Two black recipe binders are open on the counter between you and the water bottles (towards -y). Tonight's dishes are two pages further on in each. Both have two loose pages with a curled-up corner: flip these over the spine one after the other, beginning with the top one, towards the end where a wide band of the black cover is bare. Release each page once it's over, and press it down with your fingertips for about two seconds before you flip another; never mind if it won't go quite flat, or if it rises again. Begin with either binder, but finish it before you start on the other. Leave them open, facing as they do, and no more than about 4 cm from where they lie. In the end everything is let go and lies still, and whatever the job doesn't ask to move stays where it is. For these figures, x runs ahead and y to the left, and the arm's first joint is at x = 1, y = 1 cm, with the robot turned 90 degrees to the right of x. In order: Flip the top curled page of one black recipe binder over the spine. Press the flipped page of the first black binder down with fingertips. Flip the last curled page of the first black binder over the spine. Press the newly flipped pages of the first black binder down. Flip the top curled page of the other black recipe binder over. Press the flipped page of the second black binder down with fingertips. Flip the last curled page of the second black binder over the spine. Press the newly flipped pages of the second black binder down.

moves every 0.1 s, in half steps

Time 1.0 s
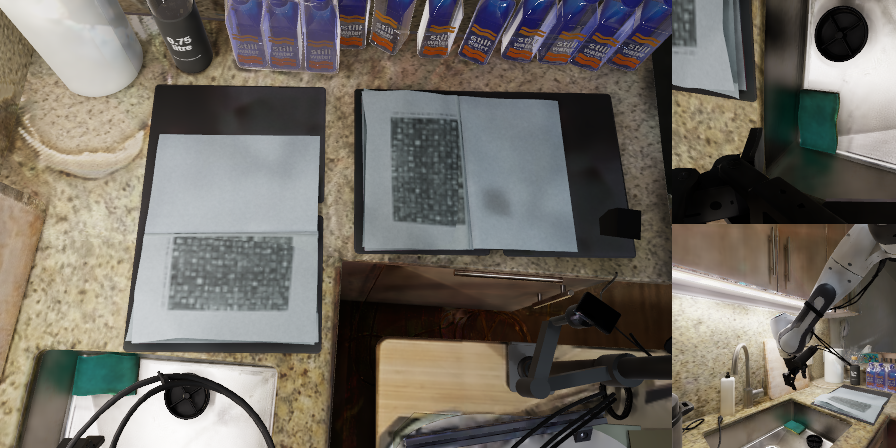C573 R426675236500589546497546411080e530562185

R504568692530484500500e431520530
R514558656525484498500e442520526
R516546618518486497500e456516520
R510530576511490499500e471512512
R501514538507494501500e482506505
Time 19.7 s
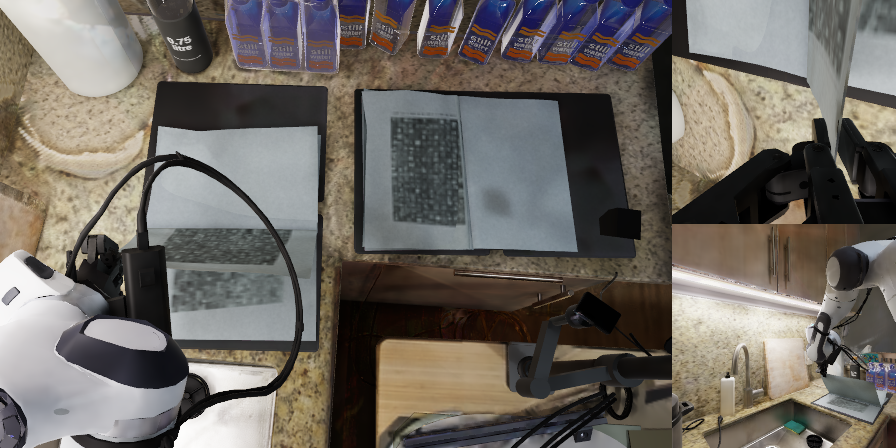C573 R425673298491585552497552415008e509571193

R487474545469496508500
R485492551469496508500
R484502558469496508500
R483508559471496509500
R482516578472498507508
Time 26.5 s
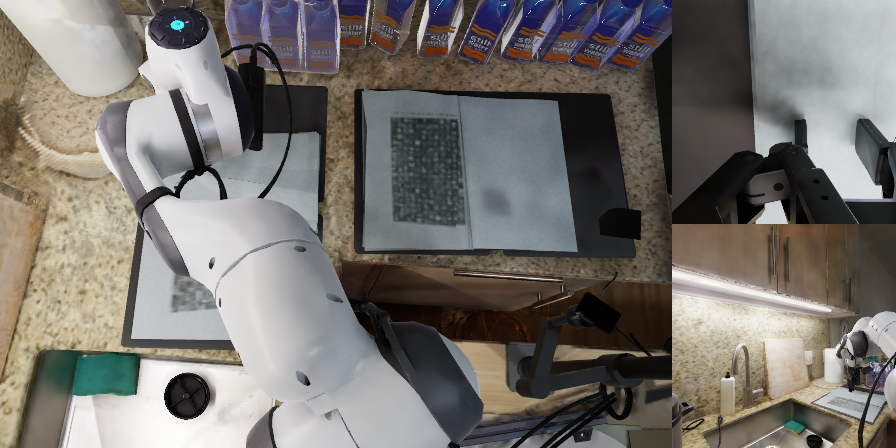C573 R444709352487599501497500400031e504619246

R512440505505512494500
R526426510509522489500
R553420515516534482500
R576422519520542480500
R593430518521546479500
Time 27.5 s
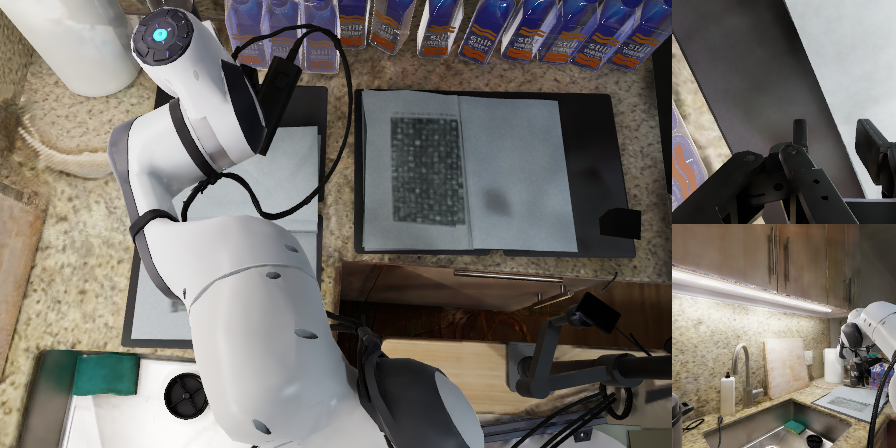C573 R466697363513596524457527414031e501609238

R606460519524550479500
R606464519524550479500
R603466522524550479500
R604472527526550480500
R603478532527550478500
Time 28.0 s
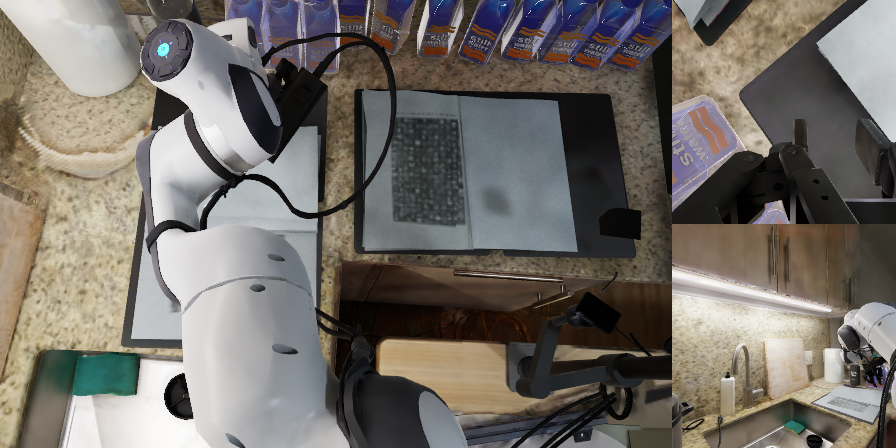C573 R484695367533589530439545435031e498609236

R603482535527550478500
R600488535527550476500
R596488536527550476500
R568484528520538480500
R557486526519534482500
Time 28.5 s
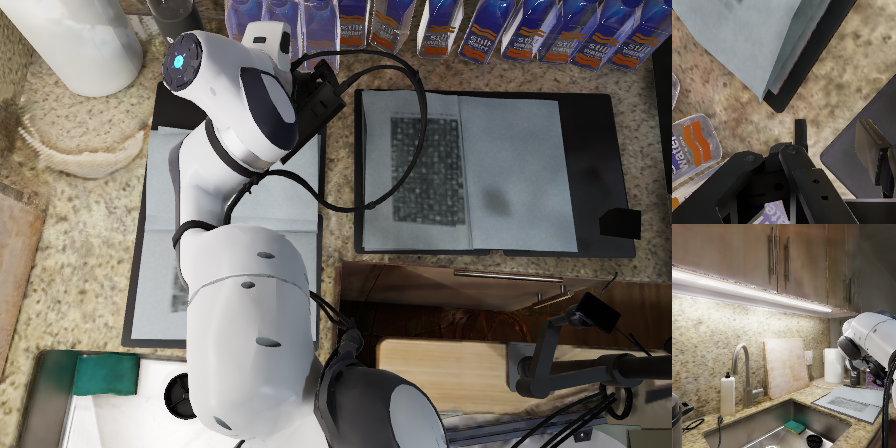C573 R500698372551580531430559460031e496616238

R551486524517532483500
R551484524515530483500
R547484523512526486500
R540486522511522488500
R534486519511520488500
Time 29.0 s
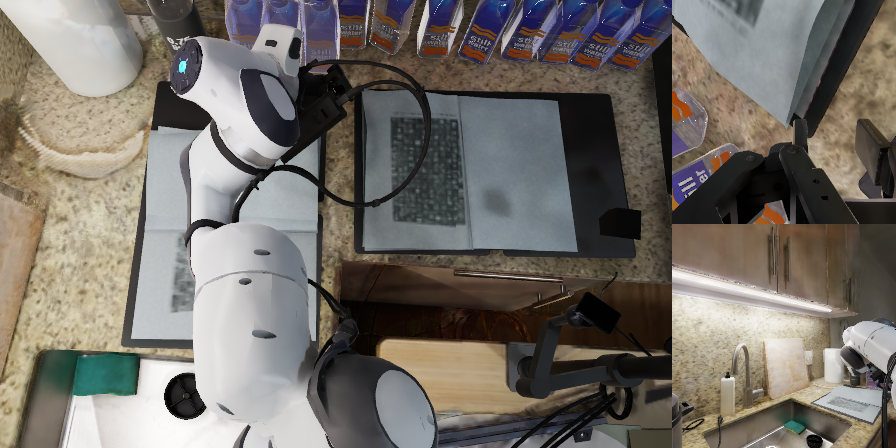C573 R507701374560575529430566474031e496624241

R526484515509518489500
R522484514509518489500
R521482513508516491500
R519482512508516491500
R518482510508516491500
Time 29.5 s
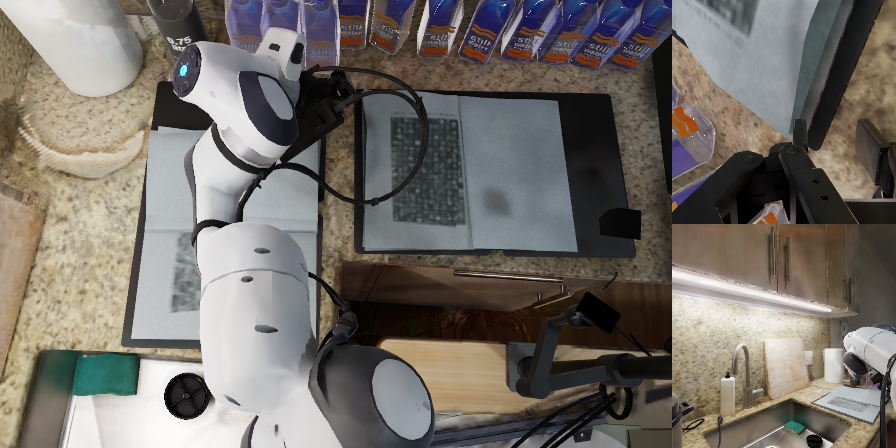C573 R509704375564572527430569482031e497629243

R515478510507512492500
R513474509504510493500
R512470508504508493500
R512466508502508494500
R512466508502506494500
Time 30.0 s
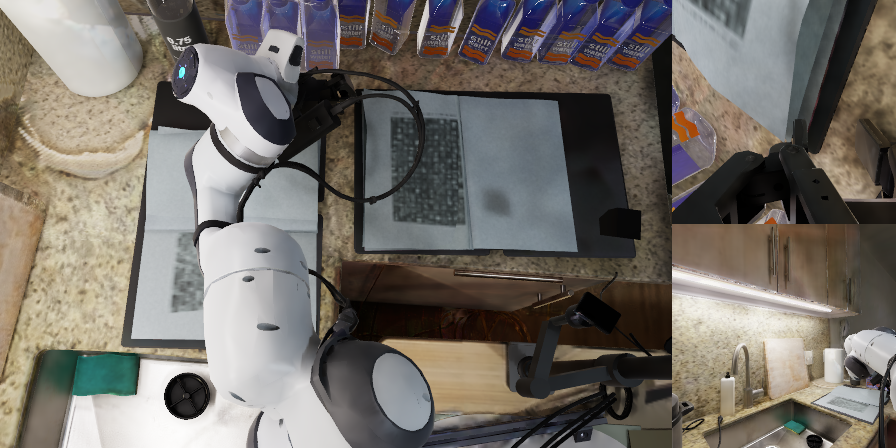C573 R509705375566571527431570484031e498632244

R513466506502506494500
R510472504503506497500
R506482502
R503492500
hold
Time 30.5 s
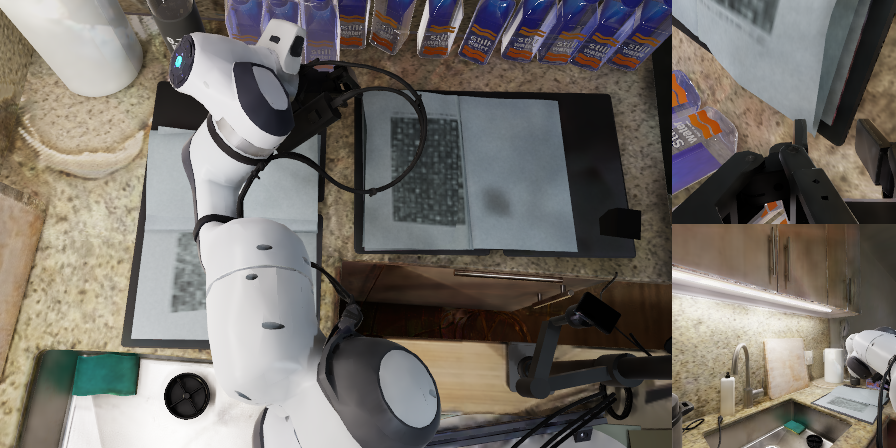C573 R511701376567569526431572487031e500632245

hold
R498504499
hold
hold
hold
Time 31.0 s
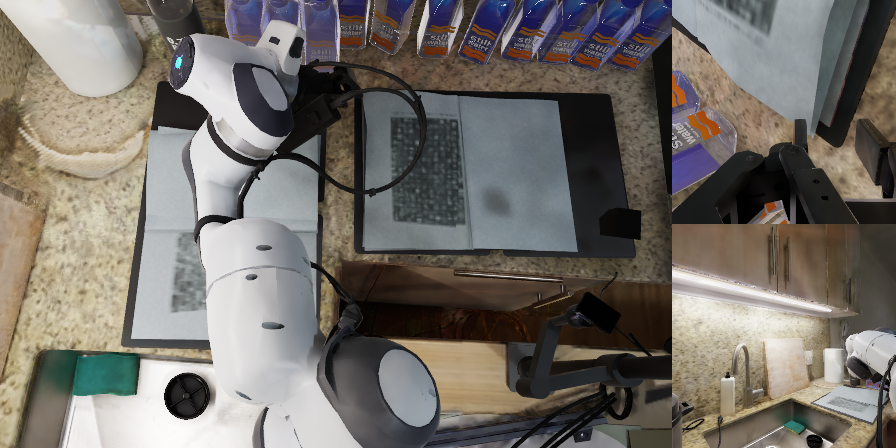C573 R511702376568569526432572487031e500632246

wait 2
R513502498
R527502497
R534502495
R535502496
R535500496
R535498494
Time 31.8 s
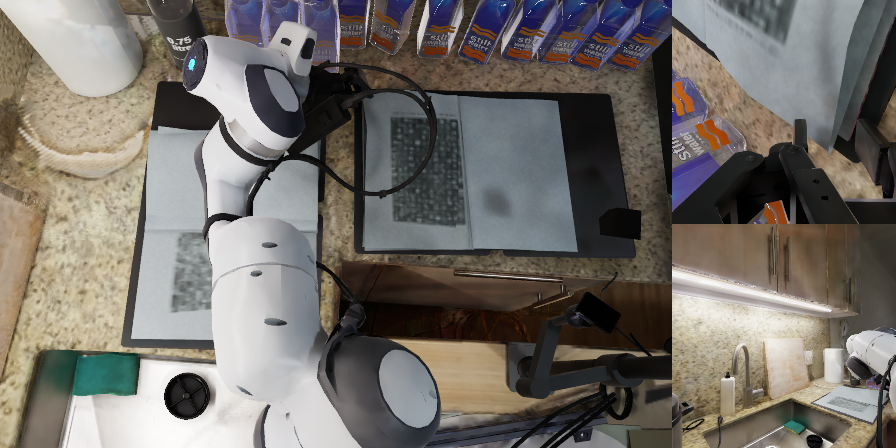C573 R516703377569568525433573488031e500632246

R532490491
R531484490
R525468487499498504488
R520456486499500504488
R526430486503504508480
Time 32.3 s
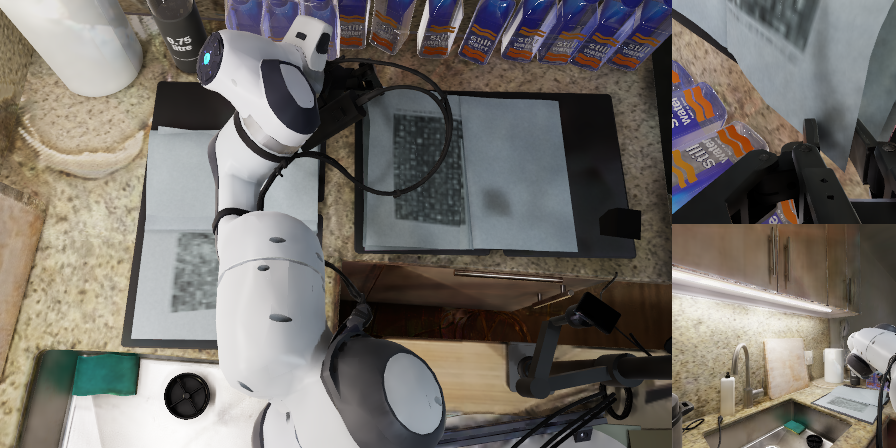C573 R522699377569567526432573491019e500628245

R534410485505506515489
R553394482507508528490
R567388479507508541500
R585394473505506552500
R597404471502504561500
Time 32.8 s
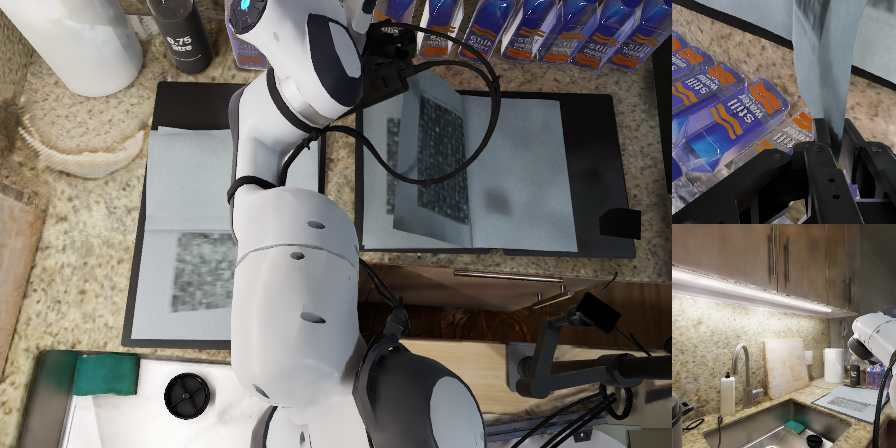C573 R534678379561574526423563501008e504613243

R594432468501502559500
R584458468499498555500
R566480470499496552500
R532496472498494541500
R531504477500492540500
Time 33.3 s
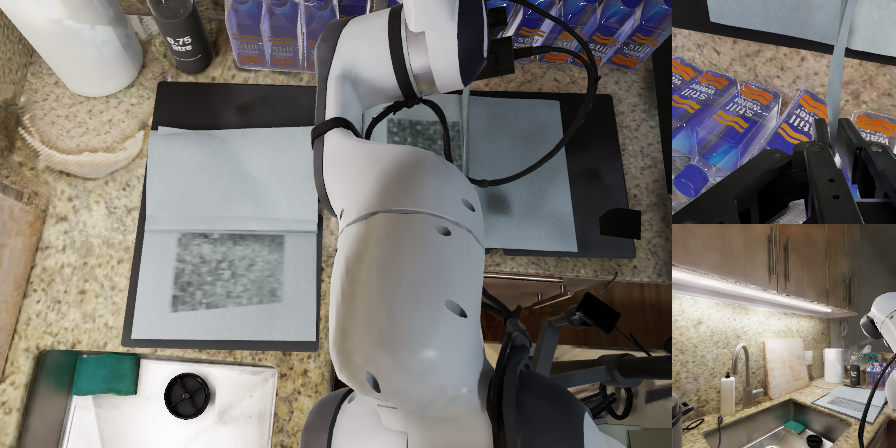C573 R555667377542587525409542505008e518597241

R537506482500490540500
R553506482501490541500
R544502486504492535500
R550504485501494533513
R547510486499494531513
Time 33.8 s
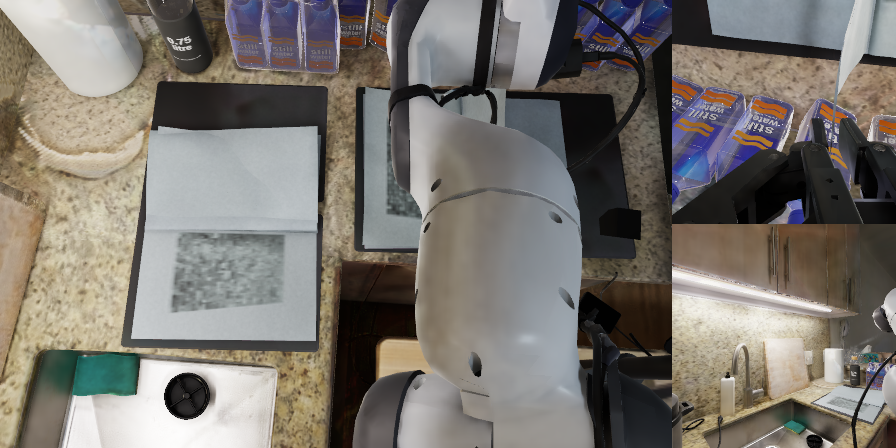C573 R568667376526593525404526505015e528593243

R554516487498494530509
R539514489497494524500
R543518490496494520510
R543524493495492517510
R551532497495494514508
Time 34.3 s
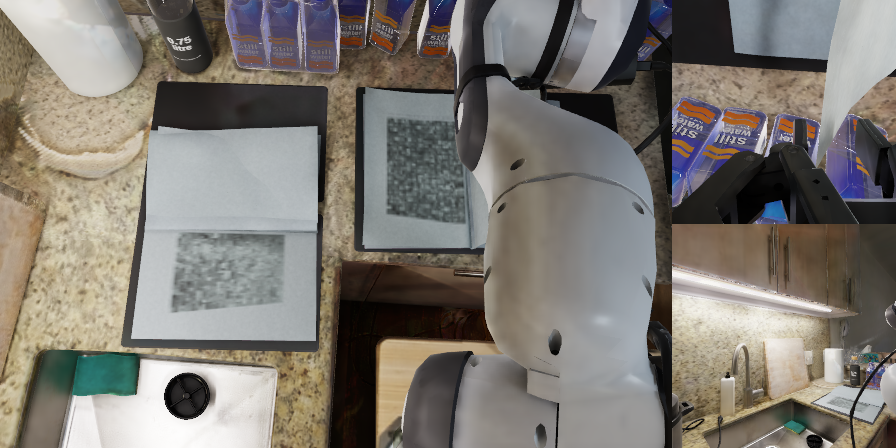C573 R582670374517596522401516505031e537593245

R538528499497494513500
R543538503495494509500
R546544506493494505500
R552550508493496502500
R556562509490496502500
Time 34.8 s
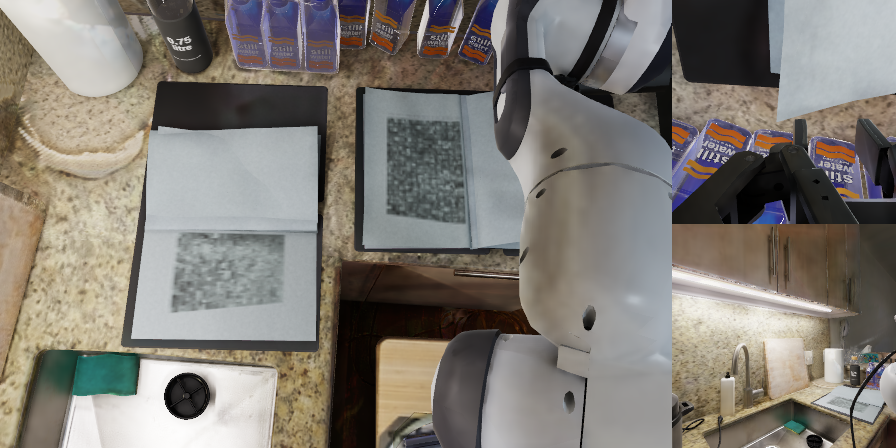C573 R594676372516597518401516505031e543597248

R556570509489496504500
R543564511490496505500
R515562498492496509500
R485560481492496512500
R464560465492494515500
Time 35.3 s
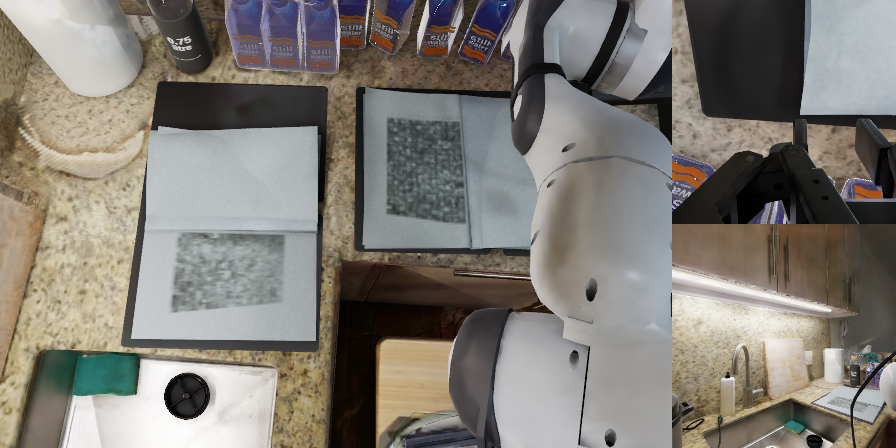C573 R602687370515598510401515504031e548604253

R455560455492496515500
R451562438491496519500
R446560426490496520500
R442554420491496522500
R446540428494496519500
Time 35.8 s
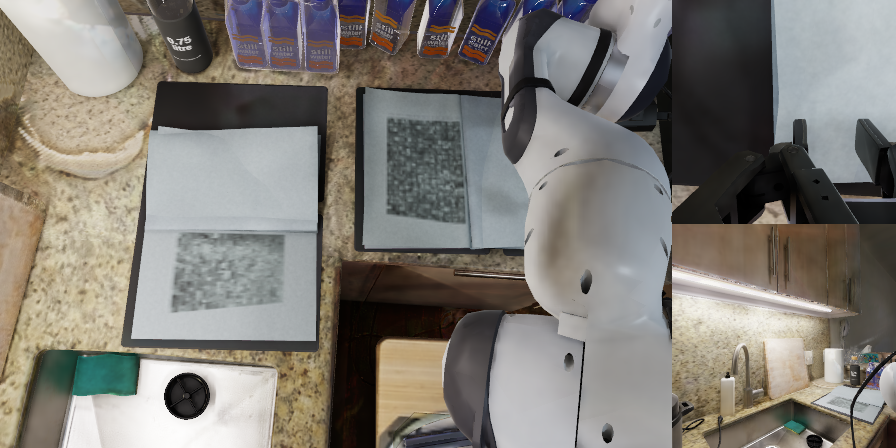C573 R598699361509600502400509504031e547603252

R448534438497496519500
R451530449500496516500
R456528456501498514500
R459526461501498514500
R464516471504496511500
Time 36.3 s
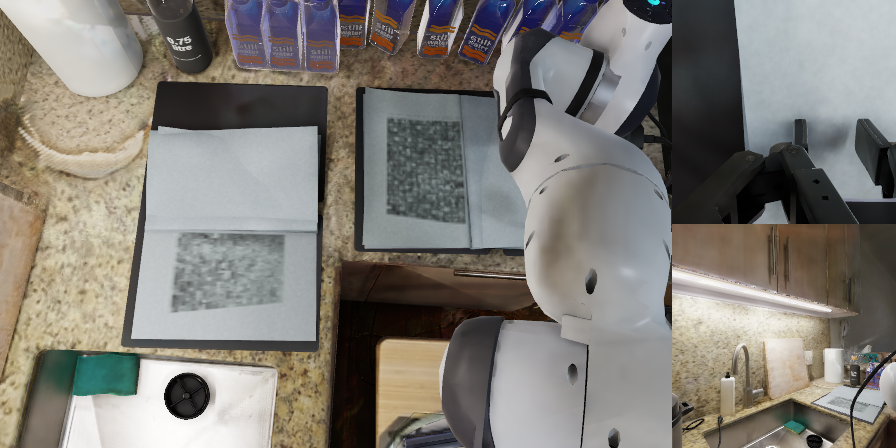C573 R594705354504600498400504504031e546601251

R470514479505496510500
R474514485506496508500
R475516489506498508500
R475518489506498508500
R477522490505498507500
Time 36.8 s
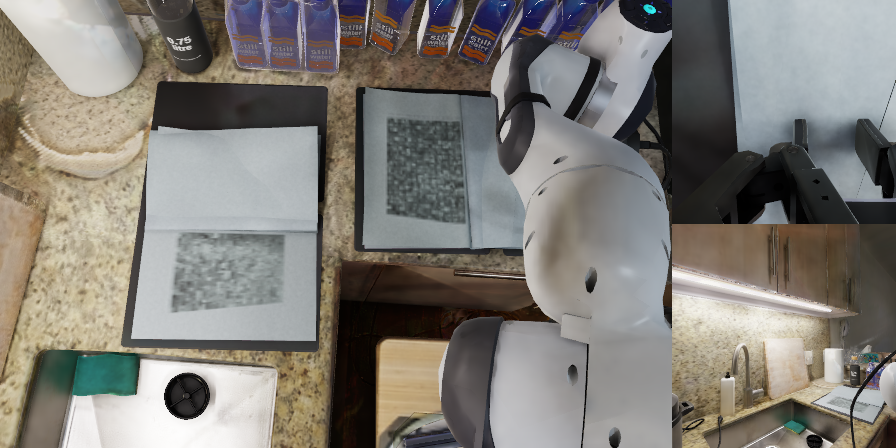C573 R593707353503600498400503503031e546601251

R477524490505496507500
R477524490505496507500
R477524490505496507500
R477524490505498507500
R477522490505498507500
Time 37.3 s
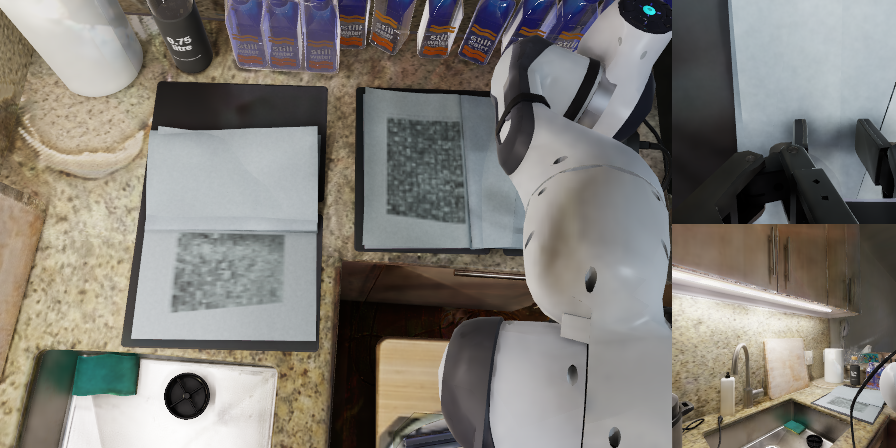C573 R593708353503600498400503503031e546601251

R477522490505498507500
R478522489503498505500
R478520489502498507500
R478520489502498507500
R477520487502498507500
R478520489502498507500
R478520489502500507500
R478520489502500507500
R478520489502500507500
R488516495502500507500
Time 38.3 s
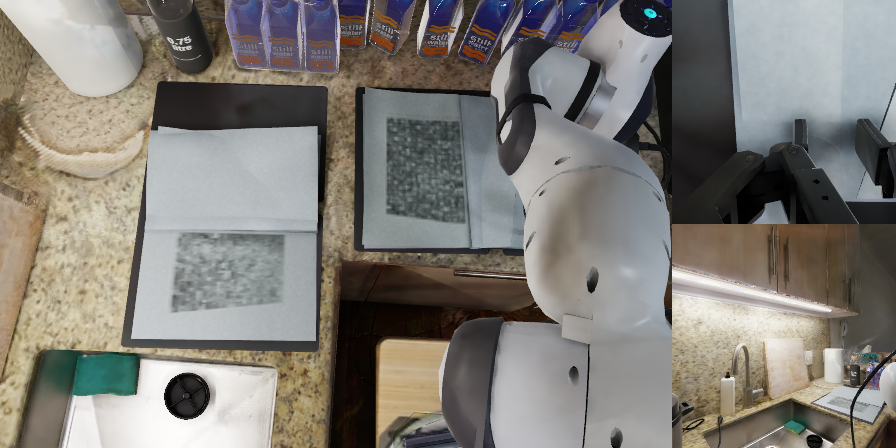C573 R593708353503600499400503503031e546601251

R500512500502500507500
R500512500502498507500
R497512500
R496514499
R493512499
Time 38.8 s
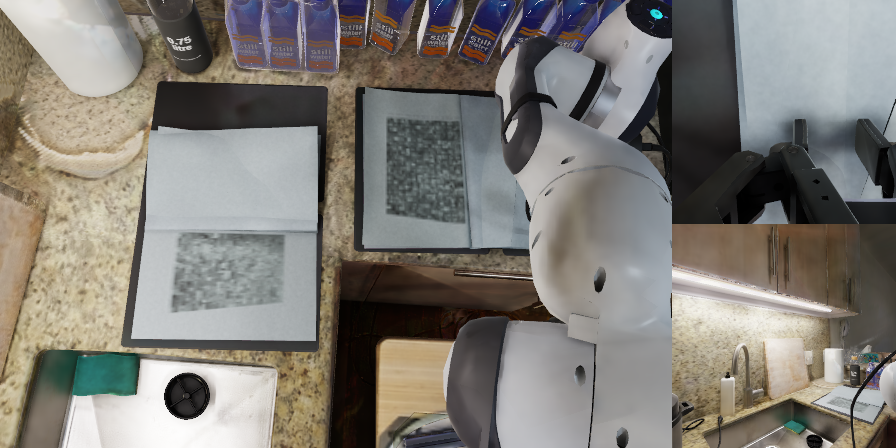C573 R594708354502600500400502503031e547601251

R493512499
R493512499
R493512499
R493510499
R493482499
